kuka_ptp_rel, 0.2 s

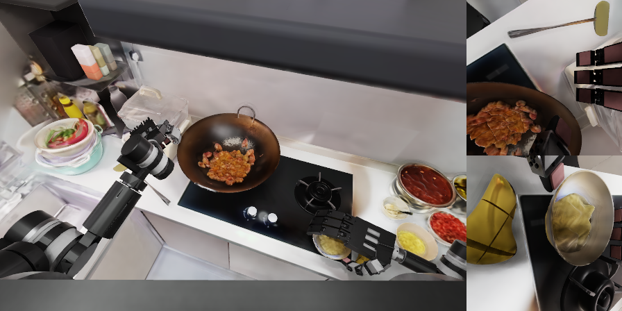R joints 113 -44 -141 -54 -6 -63 43, 353 -403 50, -32 83 -45, 94 21 -27, 106, tips -37 85 165, 40 201 220, 35 227 195, 35 246 163. L joints 40 95 120 58 44 -67 95, 733 261 233, 83 -50 -24, -22 -69 69, 62, tips -23 -98 158, -19 -162 173, -27 -182 148, -26 -201 120. Torso joints 96. Base. Camera 112 -1 937, 62 0 -79, 0 -100 0

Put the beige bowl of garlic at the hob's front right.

R: PTP_REL {A1 -0.18, A2 0.55, A3 -0.05, A4 0.46, A5 0.20, A6 -0.83, A7 0.30}
R: GRIP(115.6)
R: SET_index({index_x 24.1, index_y 7.9, index_z 5.9})
R: SET_middle({middle_x 24.8, middle_y 9.0, middle_z 5.9})
R: SET_ring({ring_x 25.7, ring_y 9.4, ring_z 5.2})
L: GRIP(61.5)
